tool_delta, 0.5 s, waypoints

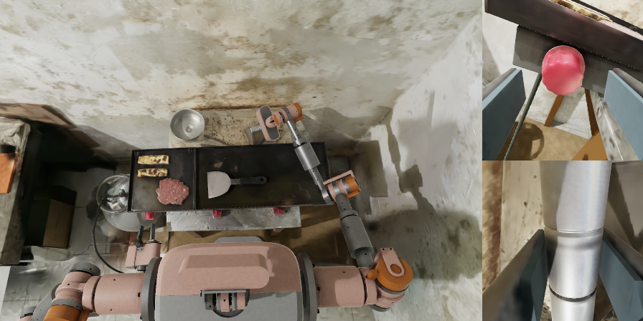R 80 1223 604, -14 93 35, 34 38 -86, 27. L -417 1274 154, -3 17 98, 94 -33 9, 52. Camera 1324, -1 94 34, 100 1 0

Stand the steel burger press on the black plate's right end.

R488487488500500500482 L500500500500500500501
